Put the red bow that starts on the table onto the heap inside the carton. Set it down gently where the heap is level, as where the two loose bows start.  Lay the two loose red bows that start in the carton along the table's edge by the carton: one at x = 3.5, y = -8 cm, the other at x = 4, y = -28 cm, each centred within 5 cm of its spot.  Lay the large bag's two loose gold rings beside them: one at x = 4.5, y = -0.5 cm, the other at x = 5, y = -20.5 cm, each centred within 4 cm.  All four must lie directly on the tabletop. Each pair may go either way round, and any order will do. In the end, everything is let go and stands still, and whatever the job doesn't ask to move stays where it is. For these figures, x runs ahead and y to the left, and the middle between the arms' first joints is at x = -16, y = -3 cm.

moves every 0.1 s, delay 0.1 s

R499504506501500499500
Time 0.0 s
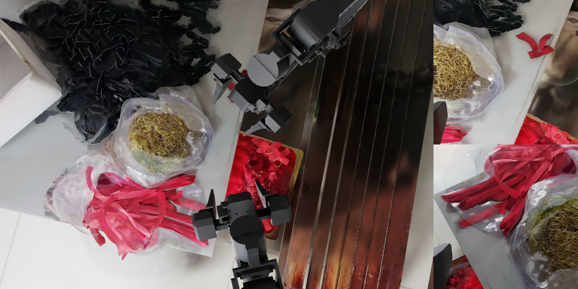C584 R506760289445564446430499571087 L508760255485564575598499520087

R498515523505501498500
R499530545510503495500
R504542561513503492500
R513549569513503490500
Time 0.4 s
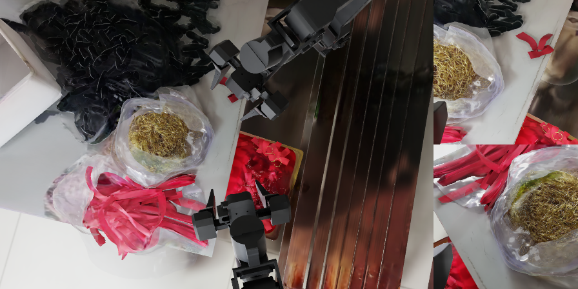C584 R506768302447571454432496573086 L508760255485564575598499520087

R522550567511503488500
R529548559508503488500
R531542546504503489500
R527532532502502491500
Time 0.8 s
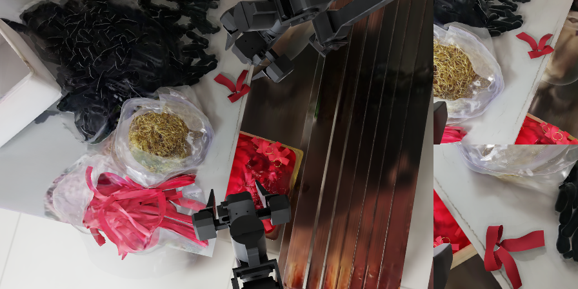C584 R515787327458584467434497575086 L508760255485564575598499520087

R518519518501501494500
R508507507
R501501501
hold
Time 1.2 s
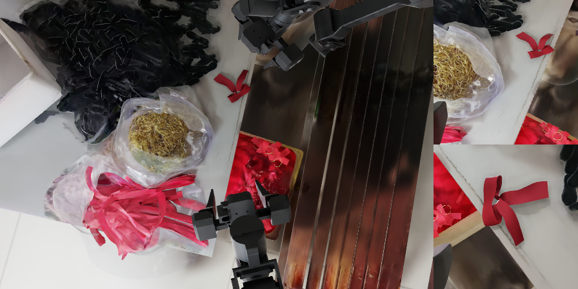C584 R521793334464588468435501576086 L508760255485564575598499520087

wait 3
L499500502
L495502507498500500500
L489503513496501501500
L484507520494501501500
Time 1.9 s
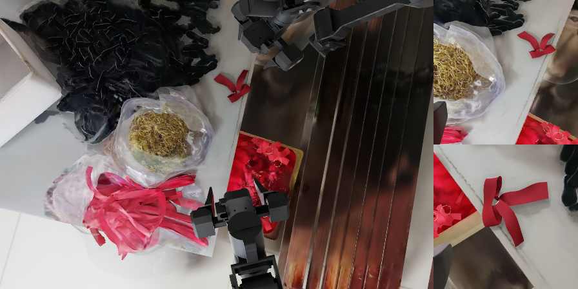C584 R521793334464588468435501576086 L506761257485565574598499521087

L478510526493501501500
L472514530492502501500
L467519532491502501500
L462525533490502500500
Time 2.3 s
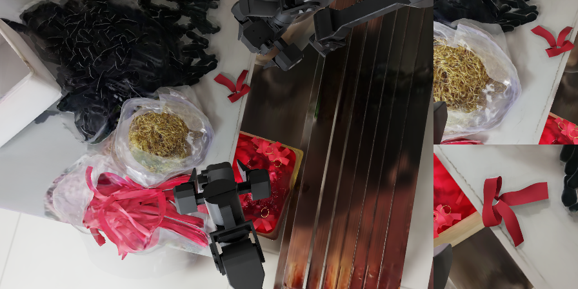C584 R521793334464588468435501576086 L497766267486573567598502518087

L459530532490502499500
L456536529490503499500
L456540526491503498500
L456543522491503497500
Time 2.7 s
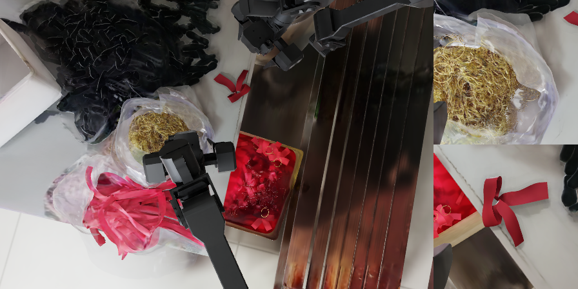C584 R521793334464588468435501576086 L481780279489582557599503515087

L458544517492502497500
L461542512493502497500
L466540508495502498500
L473534505496502498500
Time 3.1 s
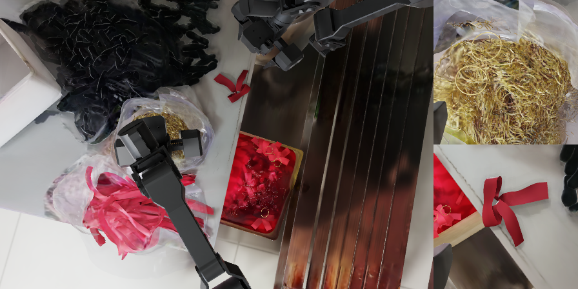C584 R521793334464588468435501576086 L464798285495588547599500512087

L480526503497501498500
L489515502
L496505501
hold
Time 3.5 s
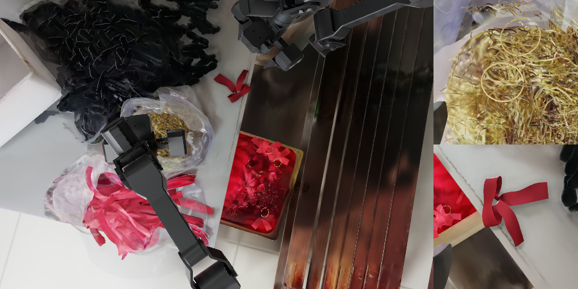C584 R521793334464588468435501576086 L458807286497590544599498510087

hold
hold
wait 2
L499502502500500500460
L500504504499501500460
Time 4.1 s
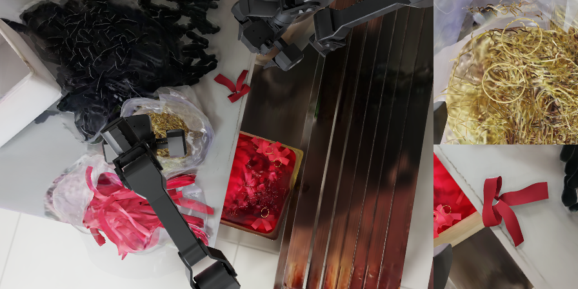C584 R521793334464588468435501576086 L458807286497590544599498510079

L500503506499500500460
L500504506499500500463
L499505505500500500485
L499504505500500500495
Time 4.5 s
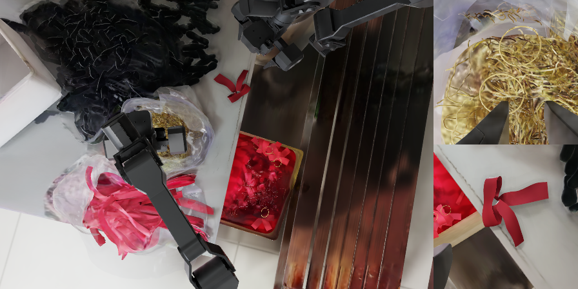C584 R521793334464588468435501576086 L458809288498590544600498509013

L500505505499500500506
L500504506
L500505505
L500506504
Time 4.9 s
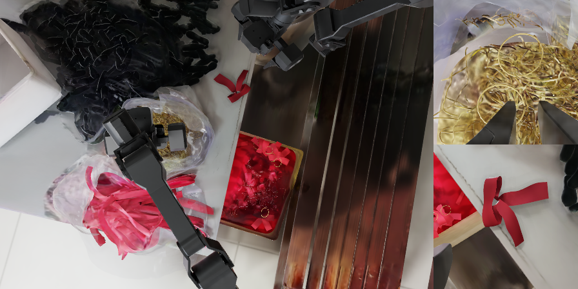C584 R521793334464588468435501576086 L458811291498590543600498509012

L499507503
L500508503
L500508502
L500509500
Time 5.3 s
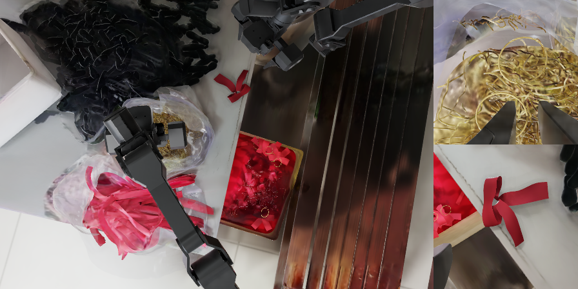C584 R521793334464588468435501576086 L457813292498590543600498509012

L500506500
L499502500
hold
hold
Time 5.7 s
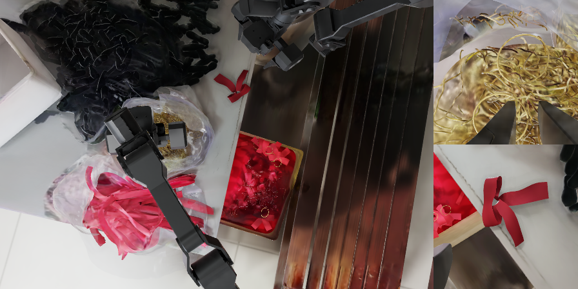C584 R521793334464588468435501576086 L457815292498590543600498509012

hold
L500500500500500500488
L500501499500499500488
hold
hold
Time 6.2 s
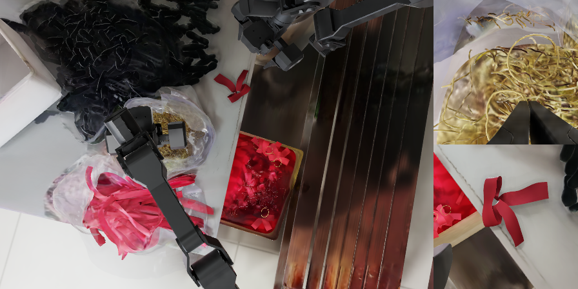C584 R521793334464588468435501576086 L457815292497590543600499510000

hold
L501495498
L502490497
L502486496
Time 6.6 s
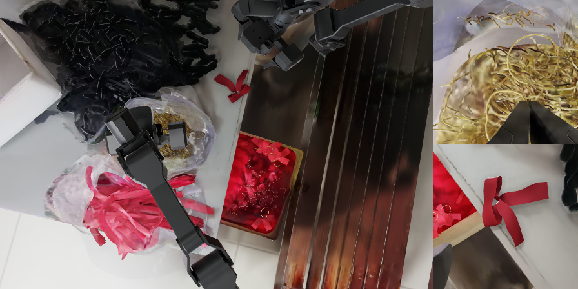C584 R521793334464588468435501576086 L458815291497590543599498510000

L502483497
L501483496
L501488497
L500492500
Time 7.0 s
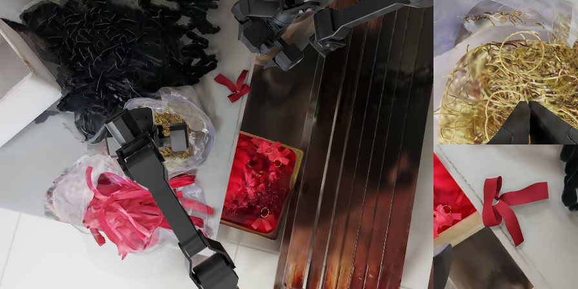C584 R521793334464588468435501576086 L459810290498591542599498510000

L500496501
L500498501
hold
hold
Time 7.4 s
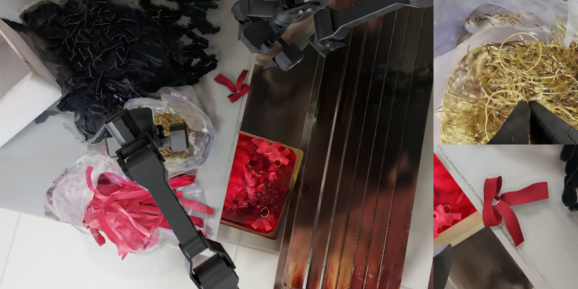C584 R521793334464588468435501576086 L459809290498590542599498510000

L499498500
L499498500
L500498501
hold
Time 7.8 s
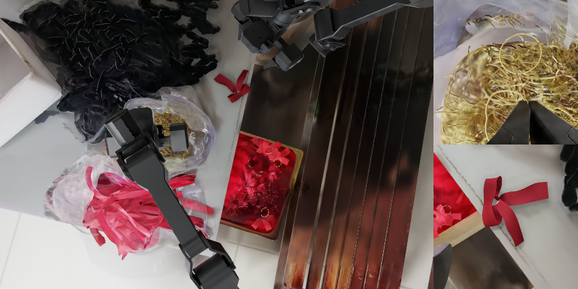C584 R521793334464588468435501576086 L459808290497590543599498510000

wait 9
L502499499
L507499499
L516498499499499500500
L524498498499497499500
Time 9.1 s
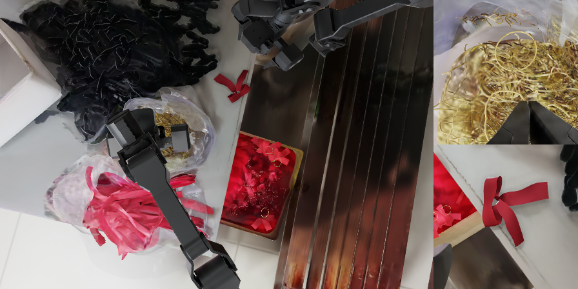C584 R521793334464588468435501576086 L461808289497590543599498510000

L529498495499496500500
L535498492499496500500
L538499488499495500500
L540501484500495500500
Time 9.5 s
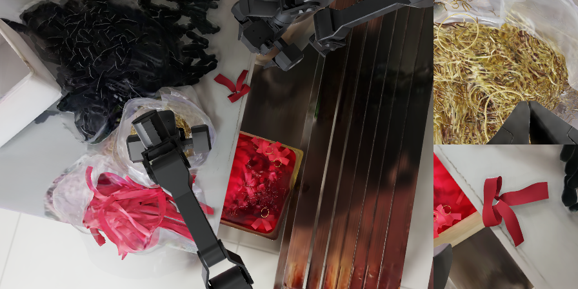C584 R521793334464588468435501576086 L473807287495591541599498515000

L540503481500495500500
L539505478500495500500
L536506476500495500500
L533507476501495500500
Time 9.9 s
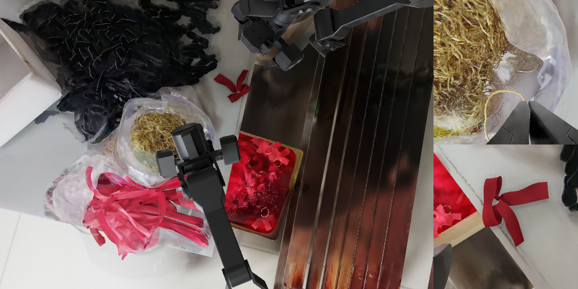C584 R521793334464588468435501576086 L489807279492591540598499522000

L528507477501496500500
L522507480501497500500
L516506484
L510503490500498500500
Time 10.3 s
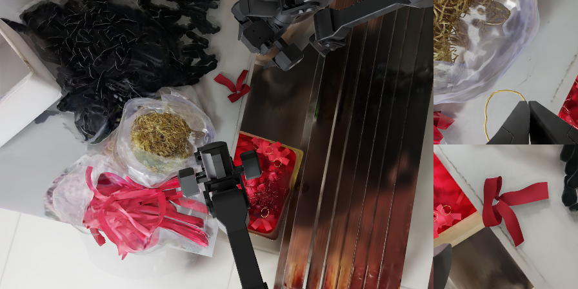C584 R521793334464588468435501576086 L499810270489591541596499527000

L504501496
hold
hold
hold
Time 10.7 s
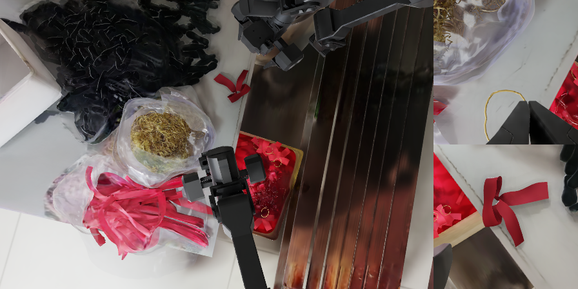C584 R521793334464588468435501576086 L501810268488591541596499528000

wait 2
L500504500
L500509500
L500512500
L500513500
L500513500
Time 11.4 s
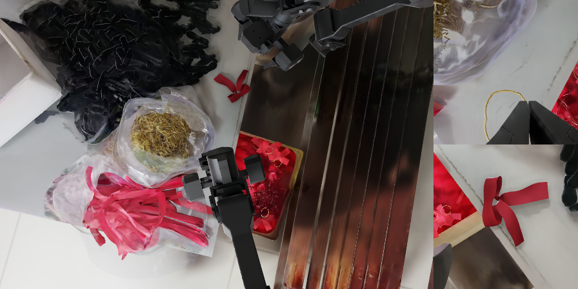C584 R521793334464588468435501576086 L501813268488590541596499528000

L500512500
L500512500
L500513500
L500513500
